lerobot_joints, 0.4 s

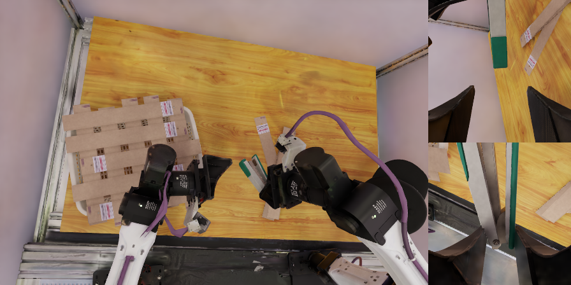R joints 37 99 102 -74 -10 26, 255 -60 225, 16 33 -93, 24 -93 -29, 30. L joints -16 86 55 -12 70 111, 316 58 217, -2 -98 -22, -34 21 -92, 58. Camera 302 198 827, 13 -19 -97, -2 -98 19
{"right_j1.pos": 37.0, "right_j2.pos": 98.6, "right_j3.pos": 102.4, "right_j4.pos": -74.2, "right_j5.pos": -10.0, "right_j6.pos": 26.4, "right_grip.pos": 35, "left_j1.pos": -16.4, "left_j2.pos": 85.7, "left_j3.pos": 55.0, "left_j4.pos": -11.6, "left_j5.pos": 70.1, "left_j6.pos": 110.7, "left_grip.pos": 68}

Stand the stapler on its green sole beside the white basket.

{"right_j1.pos": 37.1, "right_j2.pos": 98.2, "right_j3.pos": 102.5, "right_j4.pos": -73.6, "right_j5.pos": -9.8, "right_j6.pos": 26.7, "right_grip.pos": 28, "left_j1.pos": -16.8, "left_j2.pos": 85.9, "left_j3.pos": 56.6, "left_j4.pos": -15.6, "left_j5.pos": 72.8, "left_j6.pos": 111.9, "left_grip.pos": 68}
